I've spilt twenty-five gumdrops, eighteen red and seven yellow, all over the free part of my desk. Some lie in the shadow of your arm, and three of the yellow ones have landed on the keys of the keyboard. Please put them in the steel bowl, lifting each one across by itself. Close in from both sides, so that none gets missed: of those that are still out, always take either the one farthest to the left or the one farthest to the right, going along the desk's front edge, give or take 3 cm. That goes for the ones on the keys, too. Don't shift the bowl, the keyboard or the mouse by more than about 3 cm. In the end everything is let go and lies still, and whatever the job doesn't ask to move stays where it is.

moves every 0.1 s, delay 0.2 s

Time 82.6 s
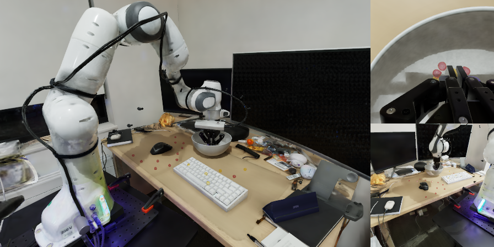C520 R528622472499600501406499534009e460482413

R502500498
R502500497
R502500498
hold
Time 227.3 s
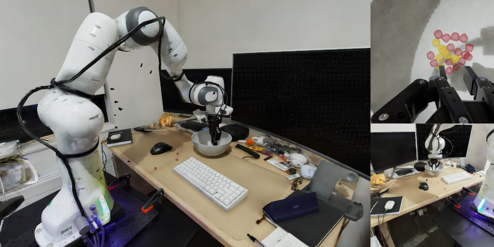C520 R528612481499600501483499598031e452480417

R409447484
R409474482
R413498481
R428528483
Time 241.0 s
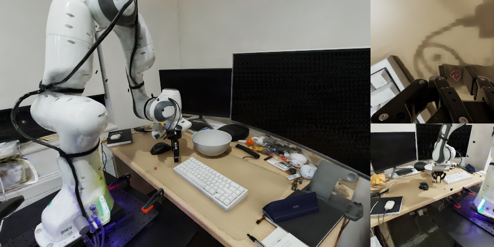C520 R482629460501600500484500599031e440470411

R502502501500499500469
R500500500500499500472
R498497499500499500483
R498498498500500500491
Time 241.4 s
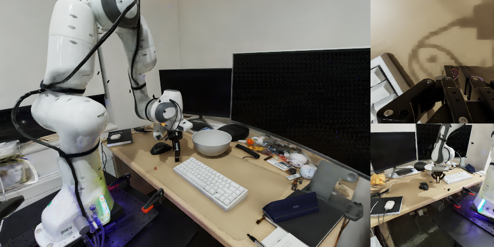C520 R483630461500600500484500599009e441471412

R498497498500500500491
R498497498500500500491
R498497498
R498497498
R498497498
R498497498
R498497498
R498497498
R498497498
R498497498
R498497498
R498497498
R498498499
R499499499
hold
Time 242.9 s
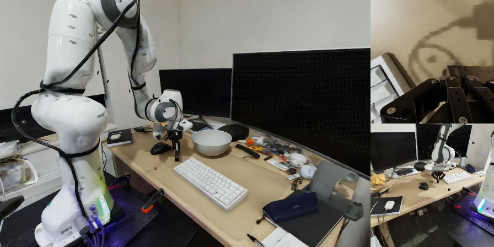C520 R483629461500600500483500599008e441471412

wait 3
R501493501
R502485501
R506466503
R509450503
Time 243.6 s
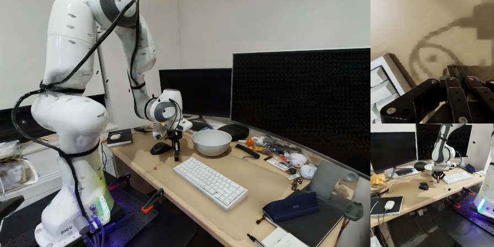C520 R483627461500600501483499599008e439469409

R519431507
R527419511
R541422517
R551431522
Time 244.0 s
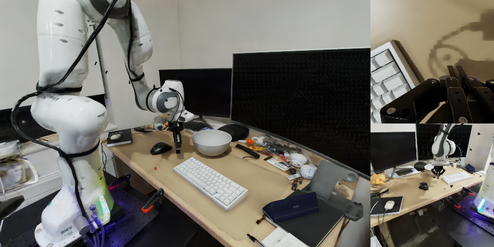C520 R487613463500600501482499598008e436465402

R565462527
R576490530
R581524532497500501491
R583549535496500502491
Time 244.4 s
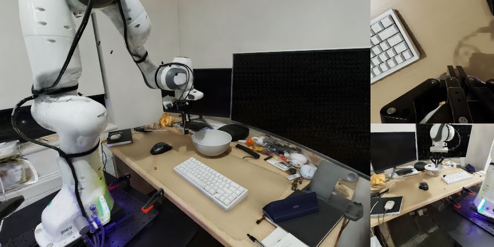C520 R501593470501600503484497599008e435464397

R576566535496499502491
R569573534496499502491
R556568531497499502491
R546561528
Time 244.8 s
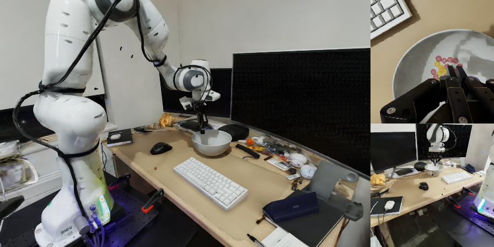C520 R521604476501600501484499599008e446472410

R534548524
R526538520
R518526515
R512517512
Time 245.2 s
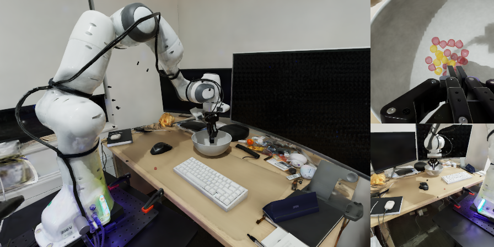C520 R531618481500600499484501599008e455483421

R508512509
R506510508
R505510507
R504511506
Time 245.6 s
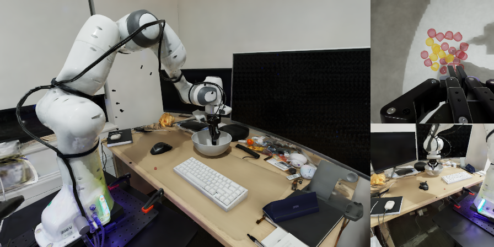C520 R533619483501600499483501599008e457486423

R504511504
R503509503
R502505502
R501501501
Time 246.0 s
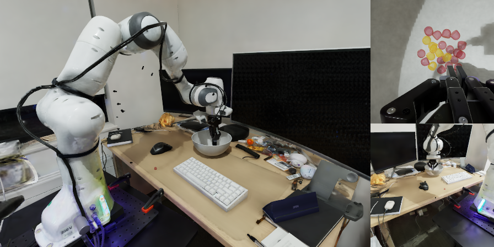C520 R534622484500600500483500599008e458488423

hold
R499497500
R498498499
R498498498
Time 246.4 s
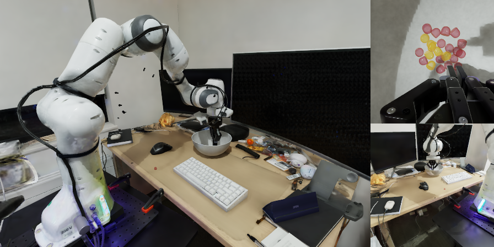C520 R535622484500600500483500599008e459489424

R497498498
R497498498
R497498498
R497498498
R497498498
R497498498500500500522
R497498498500500500522
R494491496500500500521
R492485495500500500512
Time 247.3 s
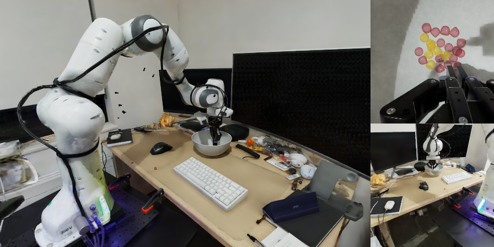C520 R535622484500600500483500599019e459489424

R483470491
R475457487
R459446479
R447439470
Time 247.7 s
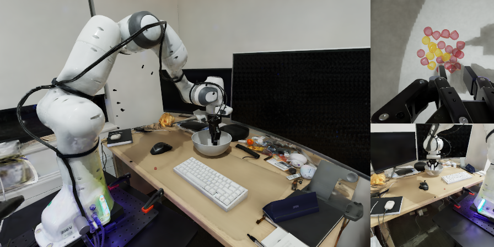C520 R532617483499600501483499599031e455484420

R434446460
R425454453498502498500
R419473449498502498500
R416487448499502498500
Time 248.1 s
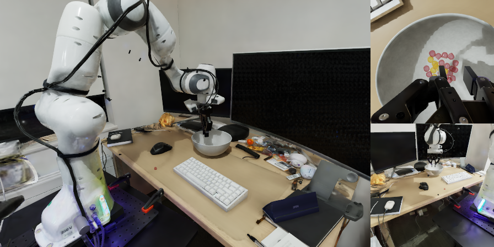C520 R516601477498600501482499598031e445471409

R419504449500502497500
R422515452501502496500
R426525456502502495500
R428531461502502495500
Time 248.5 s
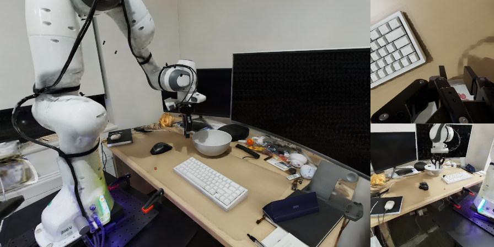C520 R491600462496600498482501598031e433462395

R435533467503502496500
R442534472503502496500
R454530479503502496500
R463526485503501496500
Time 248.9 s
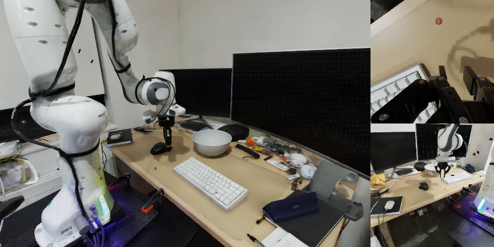C520 R469612448497600497482502598031e427460388

R475519493503501497500
R483515499503501497500
R493509505503502497500
R499505508502502498500
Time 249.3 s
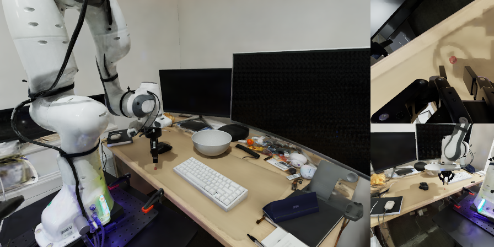C520 R458619441498600498482502598031e426460388

R503503511502502498500
R504501512502501498500
R504501512502501498500
R504501512502501498500
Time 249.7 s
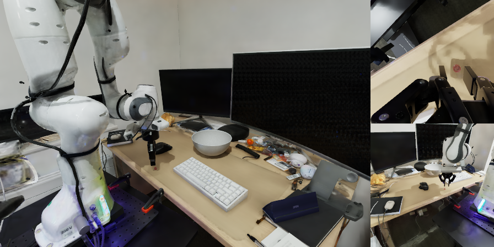C520 R457620441498600498482502598031e426460389

R504501511
R504501508
R504501506
R503501503
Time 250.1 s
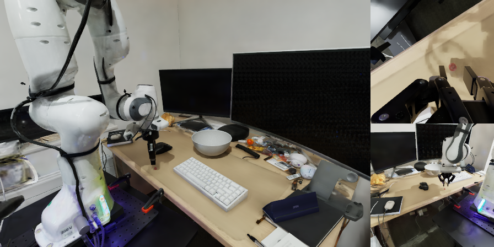C520 R457620443500600500483500599031e427460390

R502501501
hold
hold
hold
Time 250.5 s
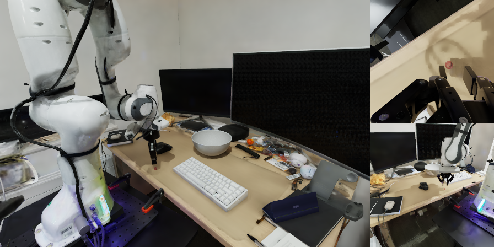C520 R458620444500600500483500599031e427460391

hold
hold
hold
hold
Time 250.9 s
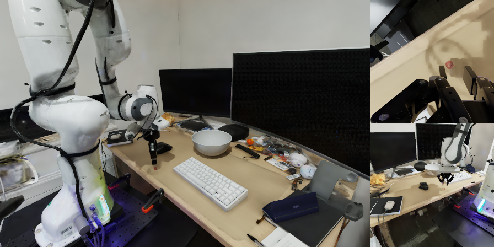C520 R458620444500600500483500599031e428460392

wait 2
R501503500
R501508501
R501515501
R501522501
R501525500
R501525500
R500520500
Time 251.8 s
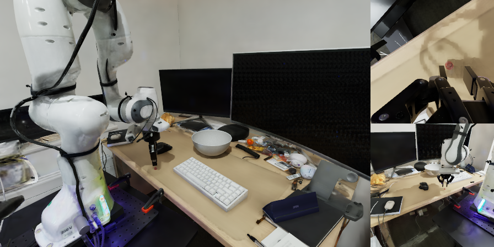C520 R458624444501600501483500599031e429462395

R500515499
R500509500
R500505501
R500503502
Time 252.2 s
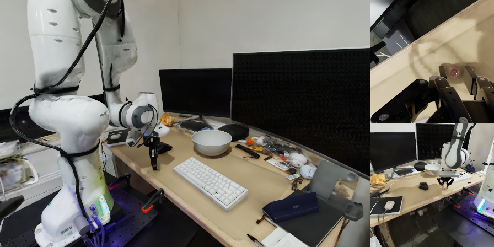C520 R458628443500600500483500599031e432464401

R500502502
R500502502
R500502501
R499502501
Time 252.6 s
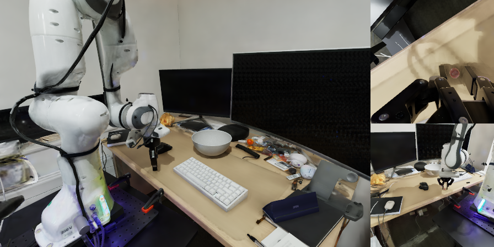C520 R458629443500600500484500599031e433464402

R499502501
R499501501500500500469
R500501500500500500469
R500500500500500500473
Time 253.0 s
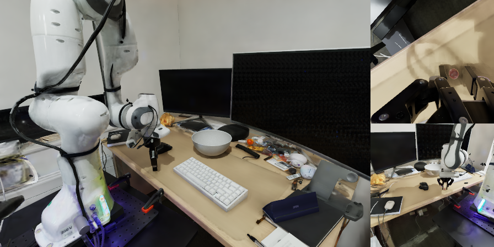C520 R458629444500600500483500599022e433464403

R500500500501500500483
R500499500501500500492
R501500499500500500493
R501500497500501500493
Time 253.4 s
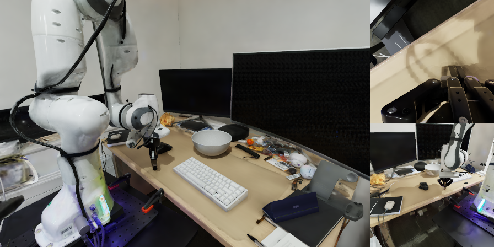C520 R457629444500600500483500599006e433464403

R502500497500501500493
R502500497
R501500498
hold
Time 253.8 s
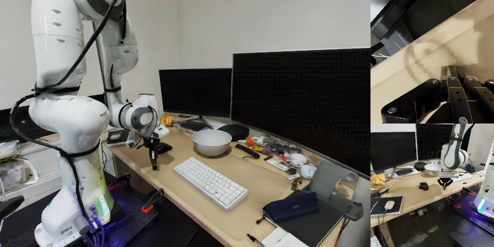C520 R458629444500600500484500599006e433464403

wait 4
R500492500
R501484500
R509468504
R516452507
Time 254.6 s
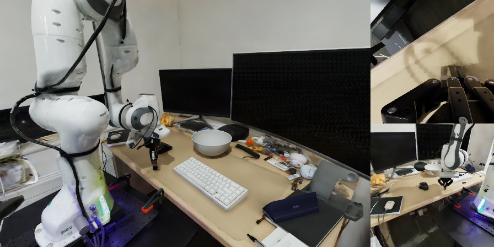C520 R458629444500600500484500599006e432464401

R532437513
R546427518
R559427523
R565432525
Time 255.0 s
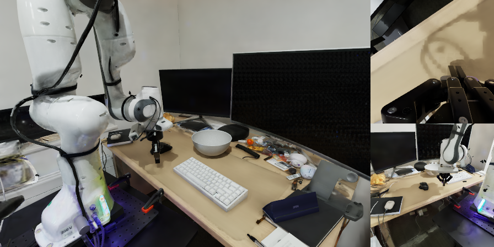C520 R467615449500600501484499599006e428461391

R571444528
R574455530
R577470533497499501494
R580483537497500502494
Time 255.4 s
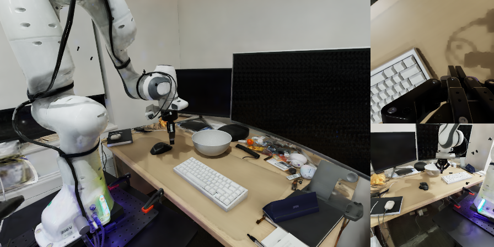C520 R484598456502600503484497599006e427459386

R582502539496500503494
R583516541496500503494
R580534541496500503494
R577547540496500503494
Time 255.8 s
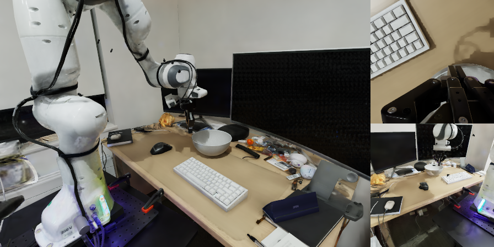C520 R507593466503600503483497599006e435463395

R567556535497500503494
R558560532497500503494
R545556528498500503494
R535550526
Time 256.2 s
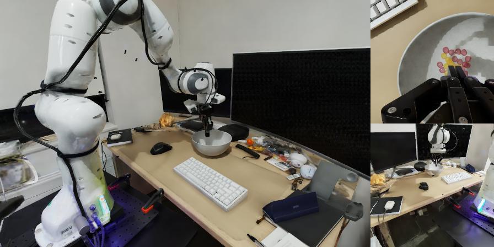C520 R527607474502600501484499599006e448474411

R525537522
R518527519
R512514515
R507506512
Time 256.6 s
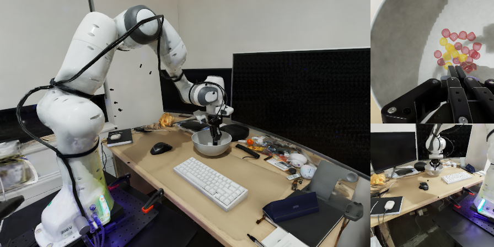C520 R535620478501600499484501599006e457485420

R504501510
R502499509
R501499508
R501499507
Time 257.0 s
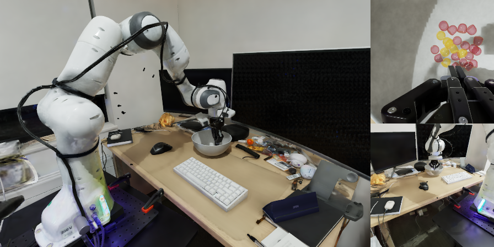C520 R537622479501600499484501599006e459488422

R500500505
R500501503
hold
hold
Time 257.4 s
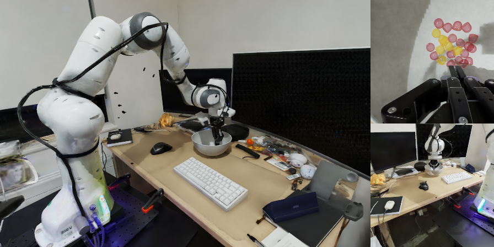C520 R537622481501600501483499599006e459488422

hold
R499499499
R499499499
hold
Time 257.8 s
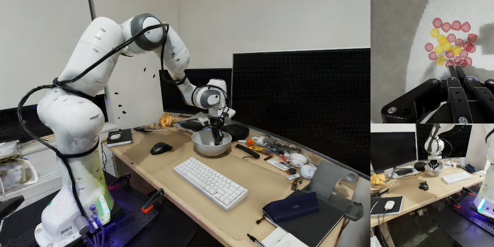C520 R537622481500600500483500599006e460489423

hold
hold
R500499499500500500525
R500499499500500500525
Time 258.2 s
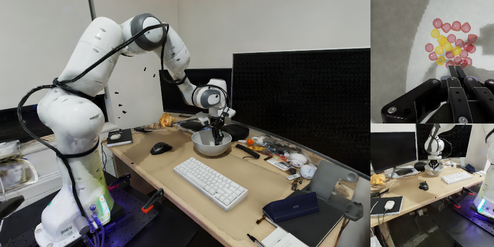C520 R537622481500600500483500599006e460489423

R499492499500500500523
R499485500500500500514
R499467500
R499451499
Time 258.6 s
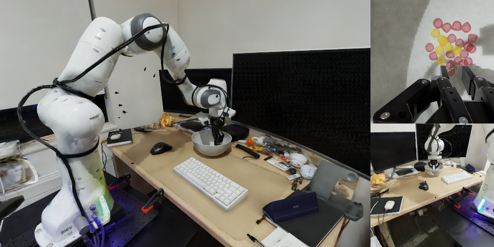C520 R537622481500600500483500599031e459488422

R498436497
R498428495
R497433492
R497441491
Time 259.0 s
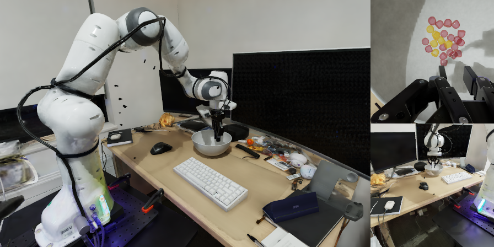C520 R537608483499600502484498599031e457483419

R497457491497500498500
R498470492497500498500
R499484493497501498500
R500493494497501498500
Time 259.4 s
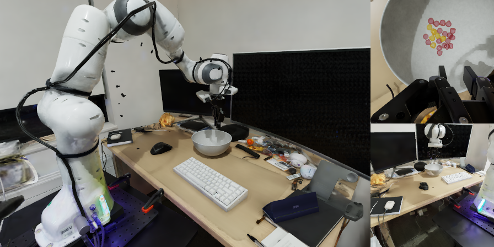C520 R537591482498600503482497598031e453477414

R500497494497501497500
R500498495497501497500
R500498495497501497500
R500498495497501497500
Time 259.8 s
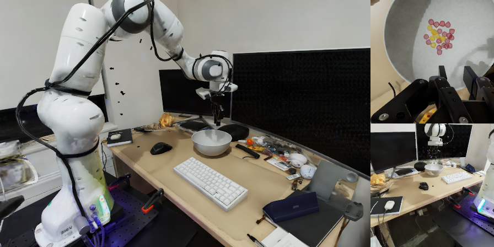C520 R537591482498600503482497598031e452476413

R500498496497501498500
R499498497
R498499497
R498499497
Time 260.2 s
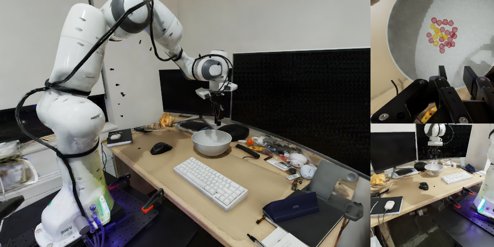C520 R537590481500600500483500598031e451476413

R498499498
R498499498
R498500499
hold
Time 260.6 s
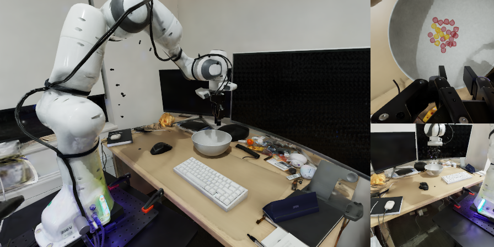C520 R537590481500600500483500599031e451476413

hold
hold
hold
hold
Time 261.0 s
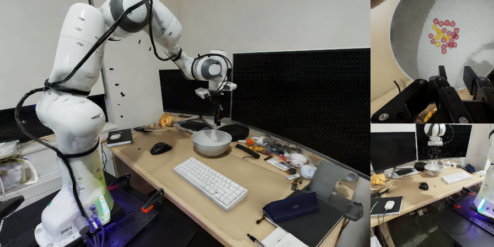C520 R537590481500600499483501599031e451476413

hold
hold
hold
hold
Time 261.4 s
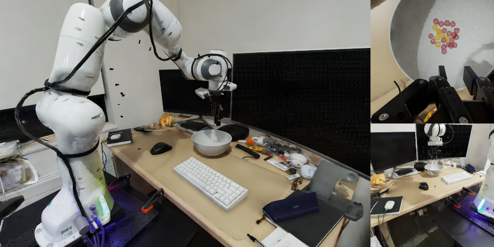C520 R537590481500600499483501599031e451476413

hold
hold
hold
hold
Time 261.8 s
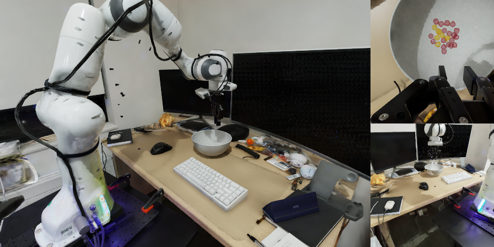C520 R537590481500600499483501599031e451476413

hold
hold
hold
hold
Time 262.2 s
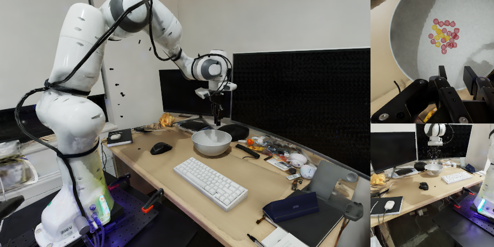C520 R537590481500600499483501599031e451476413

done
